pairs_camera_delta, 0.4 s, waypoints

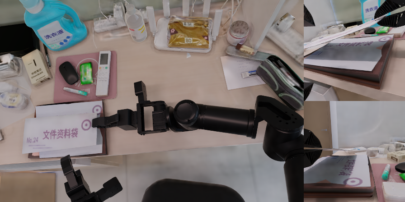R -194 78 832, -96 12 26, 29 28 92, 2. L -282 208 832, -44 -58 68, 14 70 69, 94. Camera 882, -13 -29 -95

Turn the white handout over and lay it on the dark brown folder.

R: position x=+9 y=+7 z=+23 rotation rx=+0.0 ry=+3.3 rz=-1.0 grip=+13 | L: position x=+0 y=+0 z=+0 rotation rx=-0.3 ry=-0.1 rz=+0.1 grip=+1
